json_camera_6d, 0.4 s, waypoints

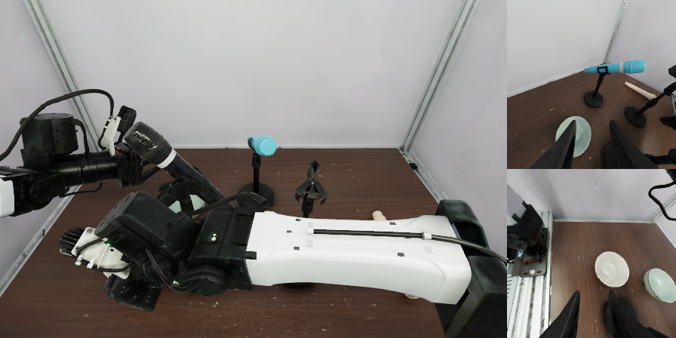R -211 166 430, -72 31 62, 19 -77 61, 39. L -206 -22 572, 76 -16 63, 64 30 -71, 46. Camera 581, 0 -77 -63
{"right": {"position": [-0.211, 0.166, 0.430], "rotation": [-0.665, -0.559, -0.496, 0.188, -0.768, 0.613], "gripper": 0.039}, "left": {"position": [-0.206, -0.022, 0.572], "rotation": [0.075, -0.941, -0.331, 0.642, 0.300, -0.706], "gripper": 0.046}}

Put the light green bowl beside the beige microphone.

{"right": {"position": [-0.068, 0.071, 0.391], "rotation": [-0.659, -0.671, -0.338, 0.444, -0.711, 0.545], "gripper": 0.040}, "left": {"position": [-0.160, 0.084, 0.648], "rotation": [0.587, -0.781, -0.211, 0.649, 0.610, -0.454], "gripper": 0.040}}
